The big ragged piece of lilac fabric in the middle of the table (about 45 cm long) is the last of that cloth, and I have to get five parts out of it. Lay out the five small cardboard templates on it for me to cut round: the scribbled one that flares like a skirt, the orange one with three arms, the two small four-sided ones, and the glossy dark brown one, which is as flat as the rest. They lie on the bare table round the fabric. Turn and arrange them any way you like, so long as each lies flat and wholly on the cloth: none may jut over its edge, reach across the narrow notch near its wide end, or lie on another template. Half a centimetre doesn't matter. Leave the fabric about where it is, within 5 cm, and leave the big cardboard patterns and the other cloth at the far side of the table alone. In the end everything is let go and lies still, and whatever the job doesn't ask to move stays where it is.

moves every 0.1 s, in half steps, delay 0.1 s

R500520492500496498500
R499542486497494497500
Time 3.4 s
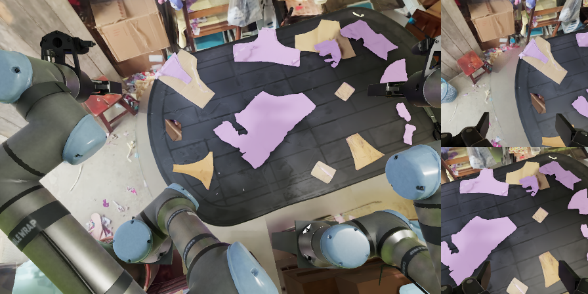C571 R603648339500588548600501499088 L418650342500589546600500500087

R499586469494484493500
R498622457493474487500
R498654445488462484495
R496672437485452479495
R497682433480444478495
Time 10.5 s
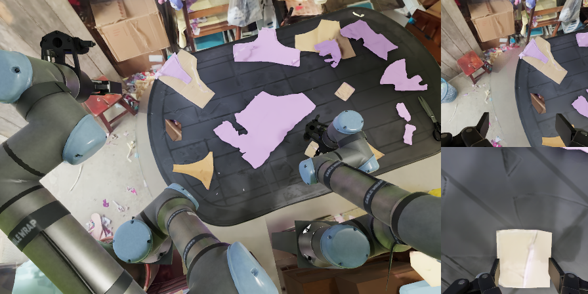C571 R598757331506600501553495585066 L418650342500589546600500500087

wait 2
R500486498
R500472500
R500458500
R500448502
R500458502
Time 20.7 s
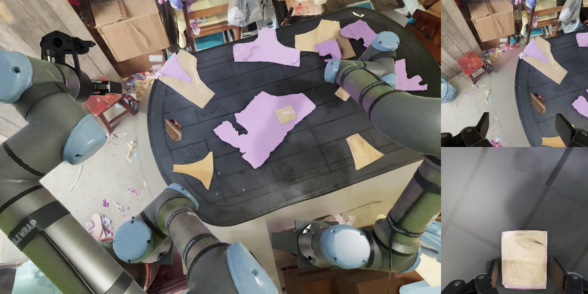C571 R636754403504600502425501566071 L418650342500589546600500500087

hold
R500500500500500500488
R500500500500500500495
R499500496
hold
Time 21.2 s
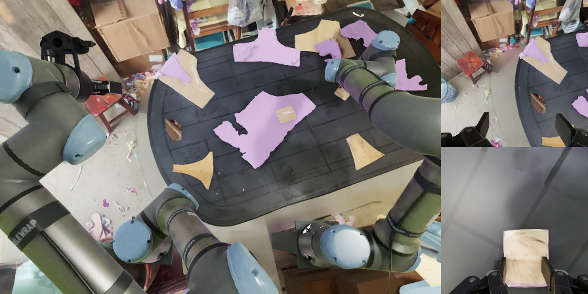C571 R636753403504600502425501566050 L418650342500589546600500500087

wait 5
R500490500
R500480500
R500468500
R500458502
R501452504
R501458504
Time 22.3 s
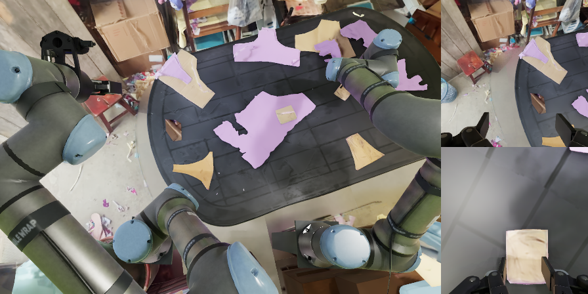C571 R636749402504600502425502566050 L418650342500589546600500500087

R501468504
R501480504
R501488506
R501492506
R501494504
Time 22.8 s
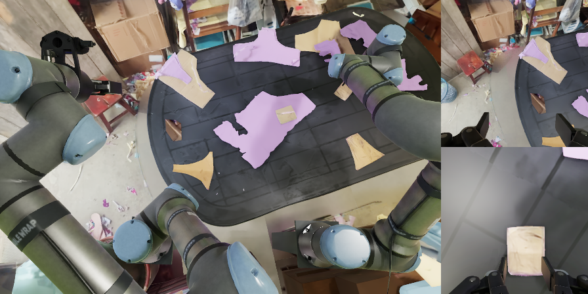C571 R636746402504600502425502566050 L418650342500589546600500500087

R501498504
hold
hold
R502514500498502500524
R501528498498502500524
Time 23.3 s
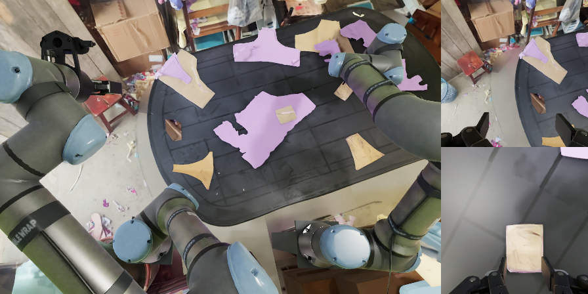C571 R636745403504600502425501566050 L418650342500589546600500500087

R501528498498502500524
R501526498498502500524
R501518498498502500515
R501514496
R501510496
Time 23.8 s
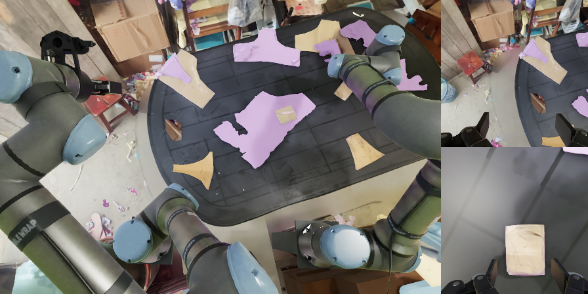C571 R637748403504600502426502567073 L418650342500589546600500500087

R499508496
R500506498
R500504498
hold
hold
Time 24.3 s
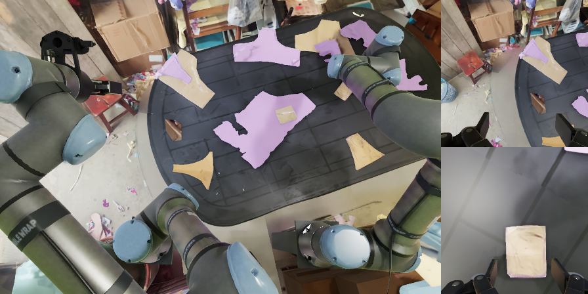C571 R637749403503600501426502567073 L418650342500589546600500500087

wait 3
R499510502502498500500
R495520505502496500500
R495526505
R493528506502494500500
R493524506
R495520505
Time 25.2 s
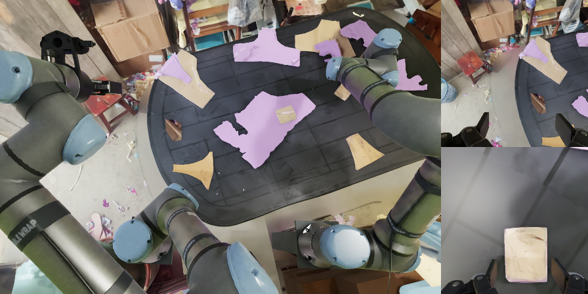C571 R636751403504600502425501566073 L418650342500589546600500500087

R497514503
R497508503
R498504500
hold
hold
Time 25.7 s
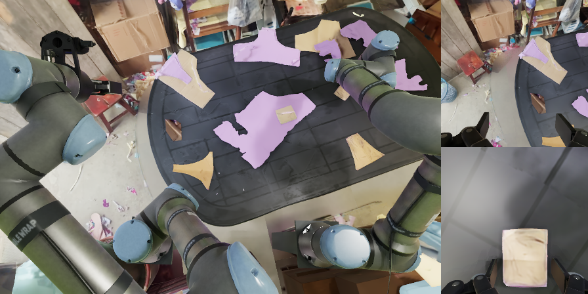C571 R636754403504600502424501565073 L418650342500589546600500500087

hold
hold
hold
hold
hold
R500502500
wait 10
R500500500500500500476
R500500500500500500476
R500500500500500500476
hold
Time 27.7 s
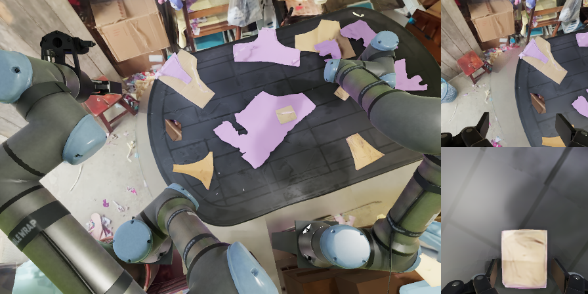C571 R636754403504600502424501565064 L418650342500589546600500500087

R500500500500500500486
R500498500500500500494
R500498500500500500494
R500498500500500500494
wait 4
R500488498
R500478500
R500466500
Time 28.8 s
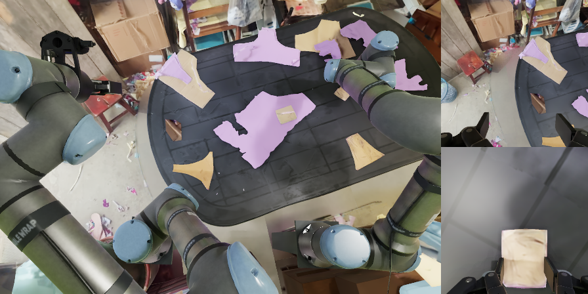C571 R636753403504600502424502565055 L418650342500589546600500500087

R500458502
R501452504
R501458504
R500468502
R500478502
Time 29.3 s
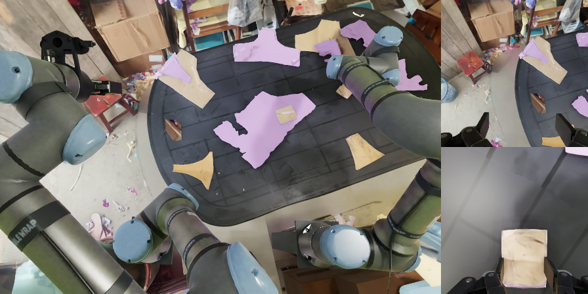C571 R636747403504600502424502565055 L418650342500589546600500500087

R500486502
R500492502
R499494504
R499496504
hold
